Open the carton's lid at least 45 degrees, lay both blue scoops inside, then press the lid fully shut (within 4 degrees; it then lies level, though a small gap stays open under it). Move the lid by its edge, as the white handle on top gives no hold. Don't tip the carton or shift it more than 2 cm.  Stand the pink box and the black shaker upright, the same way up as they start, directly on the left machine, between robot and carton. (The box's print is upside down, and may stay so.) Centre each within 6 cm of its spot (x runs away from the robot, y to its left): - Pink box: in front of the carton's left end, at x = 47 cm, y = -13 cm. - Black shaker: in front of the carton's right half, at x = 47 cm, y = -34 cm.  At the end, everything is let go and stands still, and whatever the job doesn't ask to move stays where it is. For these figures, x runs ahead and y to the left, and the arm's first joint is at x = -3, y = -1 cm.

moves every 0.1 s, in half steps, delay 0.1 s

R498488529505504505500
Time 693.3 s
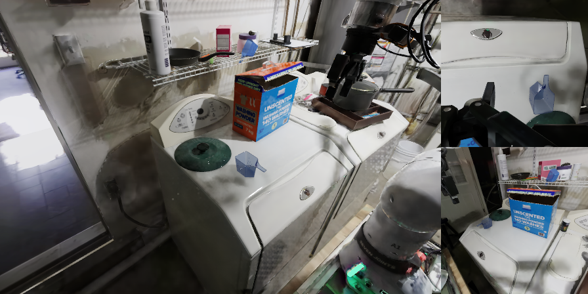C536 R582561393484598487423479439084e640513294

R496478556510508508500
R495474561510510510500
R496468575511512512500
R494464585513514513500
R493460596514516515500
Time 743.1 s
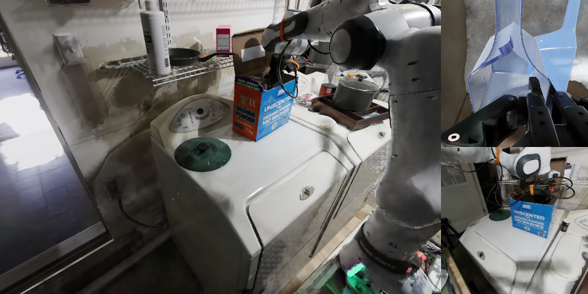C536 R564600513490597522427508433008e590520381

R508516517502500500518
R501506516502500500510
R497500513
R494496510
R493494508
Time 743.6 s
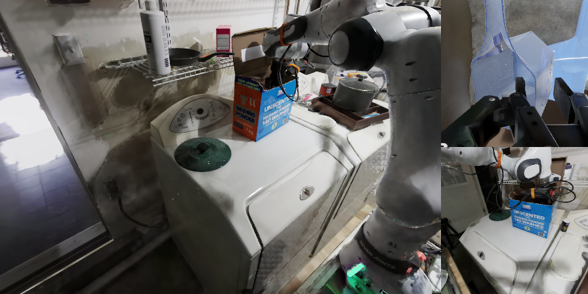C536 R566603514491597523426509433031e590521382

R495494507
R499498504
hold
hold
hold
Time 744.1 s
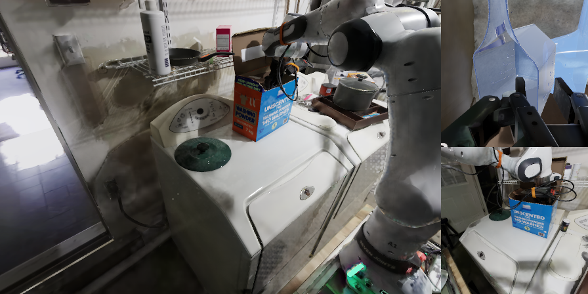C536 R565602516490597524427509433031e590521383

R499500496
R499498496
R499498496
R501498496
hold
hold
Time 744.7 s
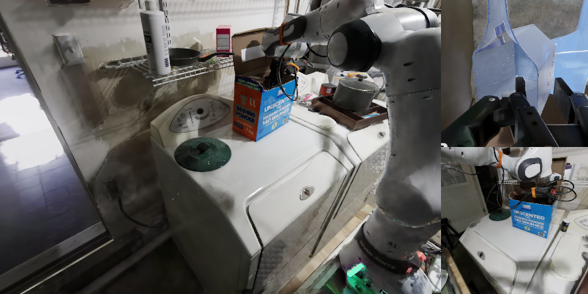C536 R565602516490597523427509433031e590521383

hold
R502472498
R502442498
R503410495
R507388492
R509368486
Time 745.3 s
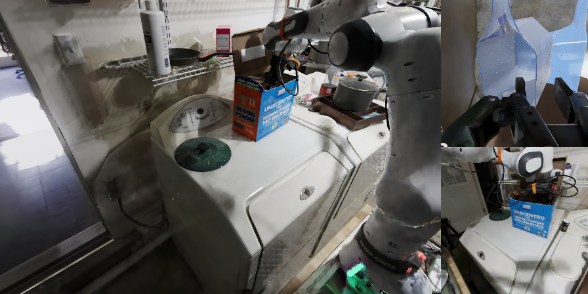C536 R565595516489597523427508432031e590521382

R515358482
R514350480502504500500
R514348479504506501500
R505350476512512508513
R496352474520518514513
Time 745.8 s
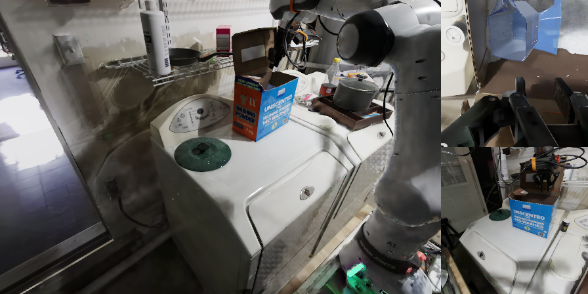C536 R565568513486596525427507432032e593517379

R487362470526524523523
R478370466529526528515
R471382461530526534525
R468390456531526536518
R447410475528522535517
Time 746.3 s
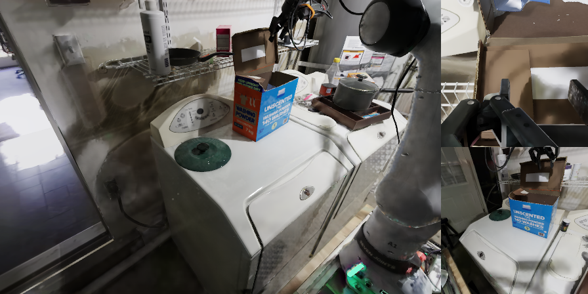C536 R561540512477587543418506443063e597509368

R429428493523520530509
R418464518515514521507
R414492539509510512500
R429508549504506507500
R431510567503506503500
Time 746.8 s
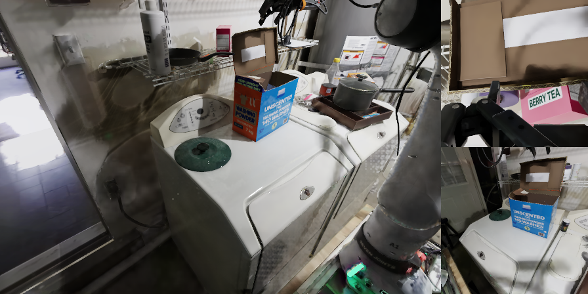C536 R549527511469578554413500450076e597507363

R429508575504506501500
R432504572
R431522567
R432538564
R452534550
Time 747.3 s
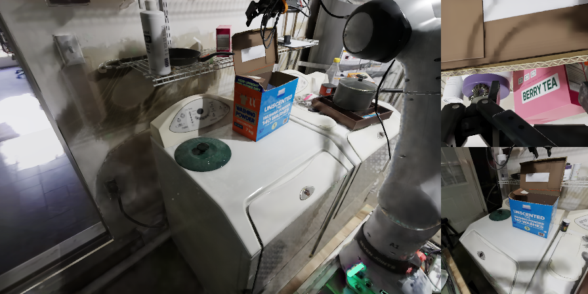C536 R537530521469577556413500451076e590514373

R479550527
R503562503
R513556493
R531538464
R547516434498500500500
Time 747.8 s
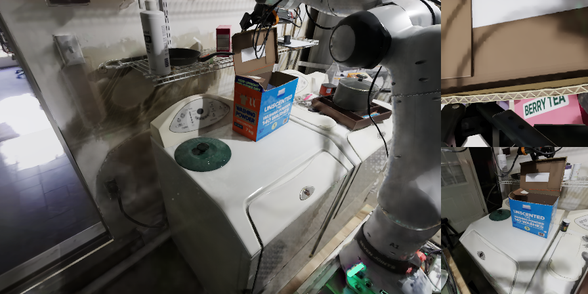C536 R534540526470577556412500453076e588517377

R552500419
R561502405496496499500
R568508401495498497500
R564518408495498495500
R566532408494498493500
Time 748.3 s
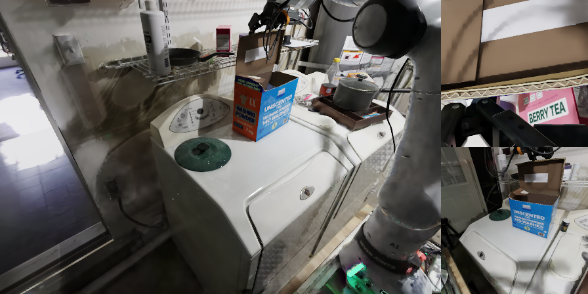C536 R543540517469578554412498453076e593510368

R566542410494498493500
R562544419496498493500
R562554421496500493500
R561562423499500494500
R554562429499500494500
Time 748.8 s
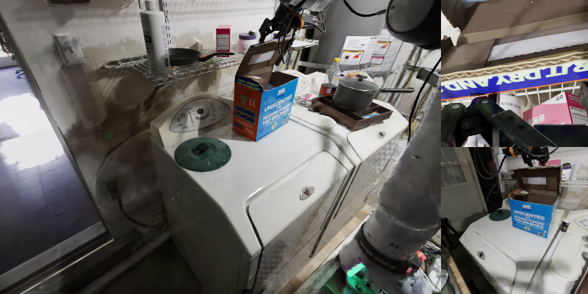C536 R553545505471582550412498453076e600504357

R551572433
R547580436
R543576443501498496500
R538578449
R531572456
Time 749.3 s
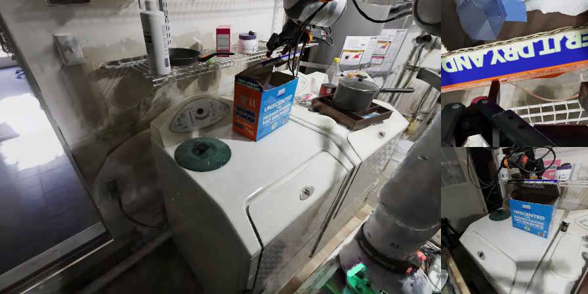C536 R560557497473584548412498453076e605501350

R527566463
R520548471
R517540476
R512534479
R510530481
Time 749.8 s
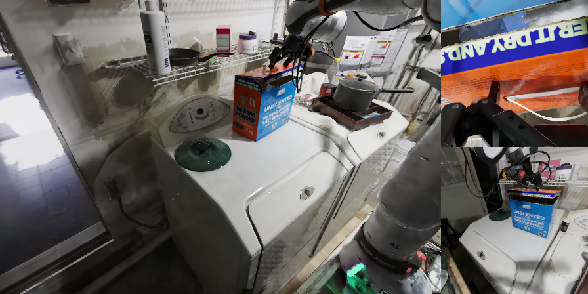C536 R564568494474584547412499453076e606500348

R509528484
R507520484
R507518486
R506516489
R506518489
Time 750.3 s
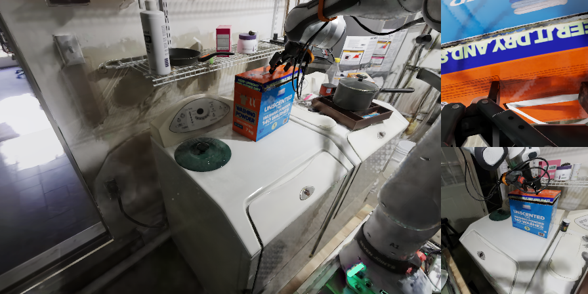C536 R564572493474584547412500452076e606500348

R506520489
R506516490
R506516489
R506516489
R506516489
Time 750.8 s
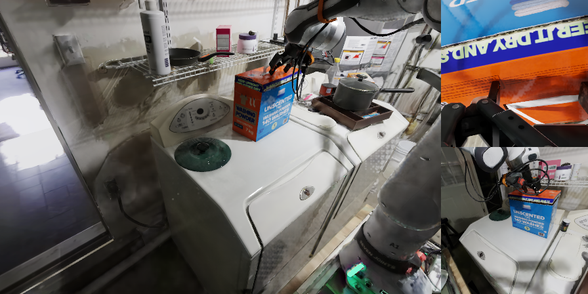C536 R564573493474584548412500452076e606500348

R506516489
R506516489
R505516487
R505516487
R506516489
R506516489
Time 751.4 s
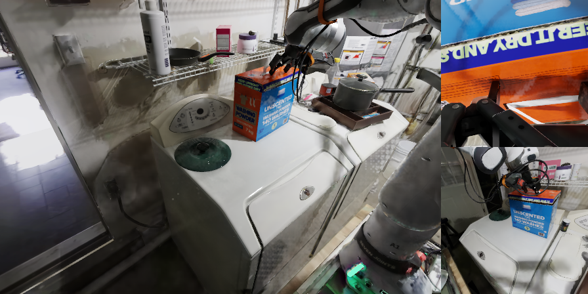C536 R564573493473583550412501452076e606500347

R506516489
R506516489
R523490493498498500500
R538464498
R561462515501492504500
R573460533503488505500
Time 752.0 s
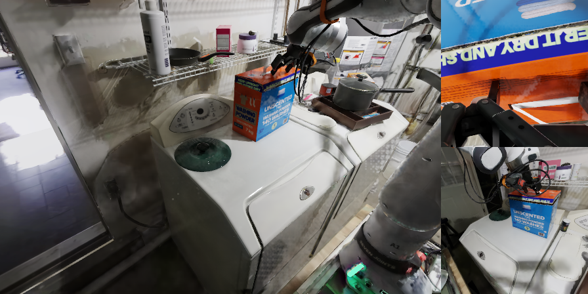C536 R567572493473582550413500452076e607500347

R577464551506484507500
R555470545505488505500
R549478557505486505495
R548486567507484505495
R558488577507482505500
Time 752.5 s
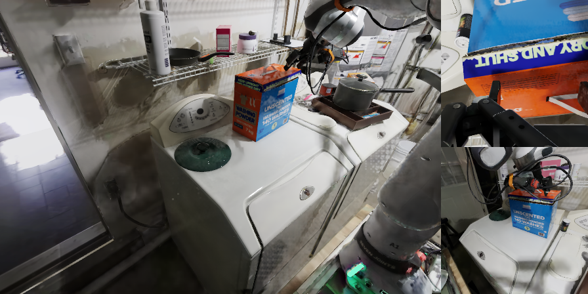C536 R581569497465579550416497445073e609500349

R550490571506486501500
R553488574506486501500
R552486577507484503500
R559486583509480504500
R551488573507484503500
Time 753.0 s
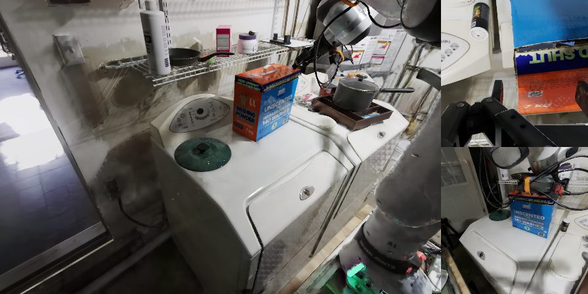C536 R592569506457576550421496438071e607503357

R554494576507484503500
R550498579507482505500
R556502586510478506500
R545502574507482505500
R540520577507480505494
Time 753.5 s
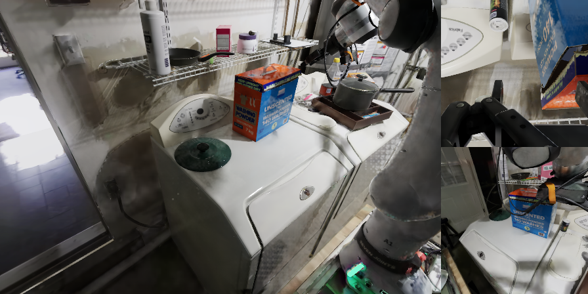C536 R603570516449571549428496431071e608509369

R526534580510478506494
R523546585512474508495
R516540572509480504500
R504552567507480505500
R491558561508480507500
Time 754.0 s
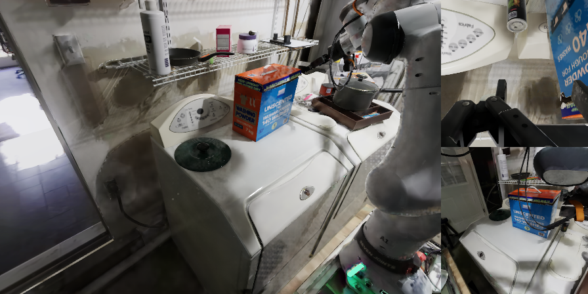C536 R610578526442566547435497424064e610518383

R481566562508478508500
R483554551508482507500
R482560549508482507500
R477562546508480508500
R473568547508478510500
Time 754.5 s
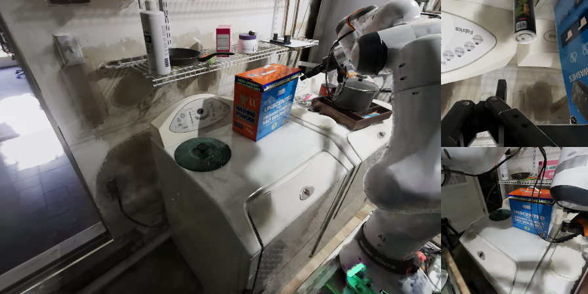C536 R608590533435562544443498418064e613528393

R478554540508482508500
R480560539506486507500
R477562536506486507500
R473560535506486507500
R474556532506488507500
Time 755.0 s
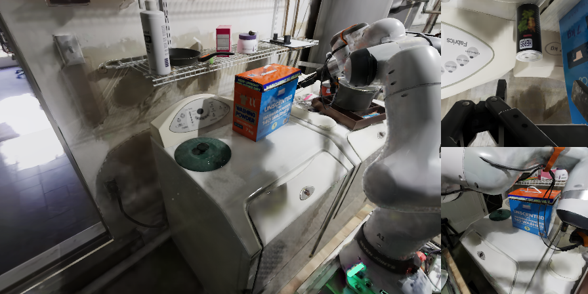C536 R605604538430559540449499414064e615539400

R483536526505490505500
R486526521503492505500
R487518517503494503500
R487516515503496505500
R487516513503496505500
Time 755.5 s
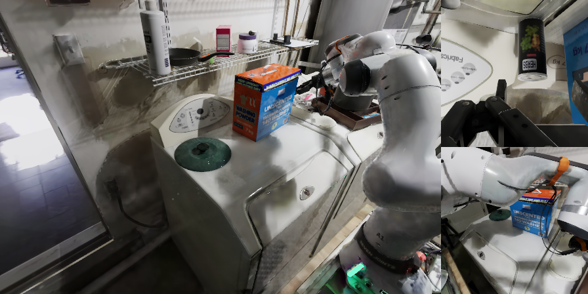C536 R602613540428558538452499412064e616546403

R489514515503496503500
R491514514
R491512516
R491512516
R493512516
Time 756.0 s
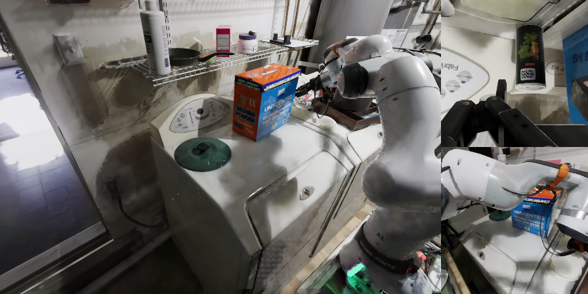C536 R601617540427558537454499411064e616548404

R495506515
R496502517
R498496517
R497494515
R497494515
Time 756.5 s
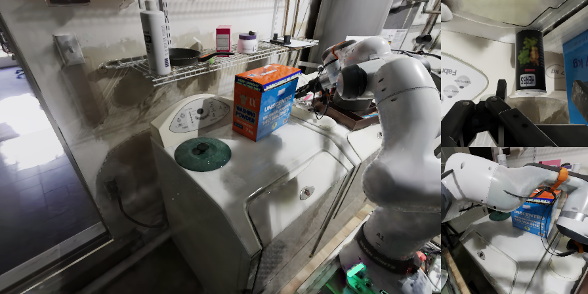C536 R600619540427558537454499411064e616550405

R497494515
R499496513
R500500508
R501502504
hold
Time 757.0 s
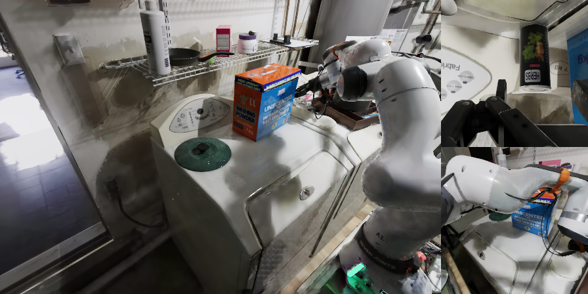C536 R600618542426556538454500411064e617551405

hold
hold
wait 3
R478514503
R459526507
R444540514
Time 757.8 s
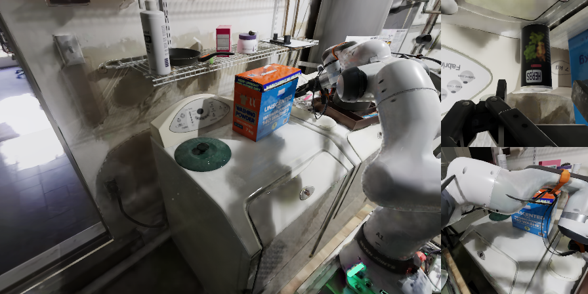C536 R599618543426556538454500411064e617552406

R441544519
R451538521
R462532521
R472524521
R478518519
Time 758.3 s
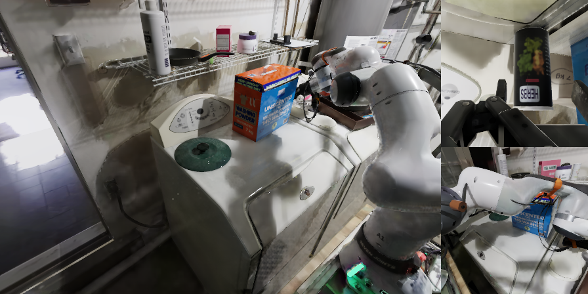C536 R589625545426556537455500411064e614556408

R482514518
R483514516
R483514514
R483514514
R483514514
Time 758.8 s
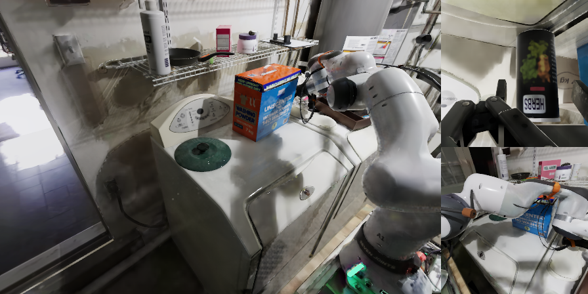C536 R586627547426556537455500411064e613561409

R484512512
R488510509
R492506508
R495504505
R495502505
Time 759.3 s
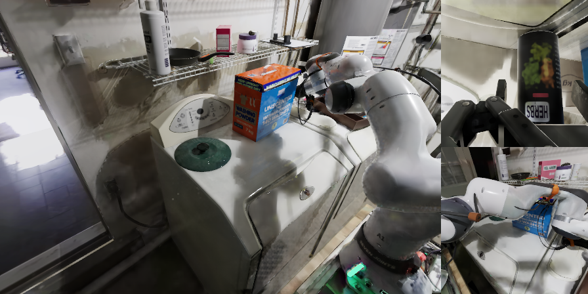C536 R585629548426556538454500411064e613563409

R497502503500502500460
R497504503500502500460
R497504503500502500460
R496504501500500500460
R496502501500500500460
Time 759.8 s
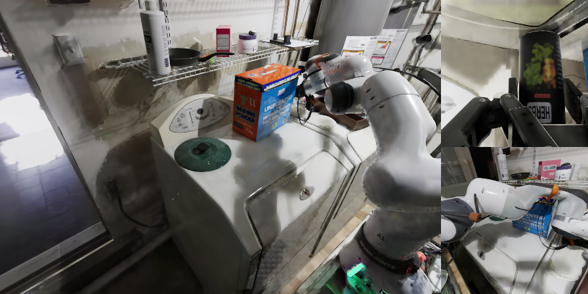C536 R584629548426556538454500411043e612563409

R498500500500500500460
R500500500500500500460
R500500500500500500460
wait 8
R504484499
R505466497
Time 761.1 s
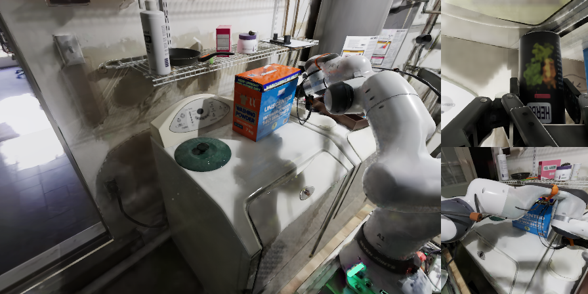C536 R584629549426556538454500411042e612563409

R513444493
R518428488
R539412471
R556406455
R567416434495496503490
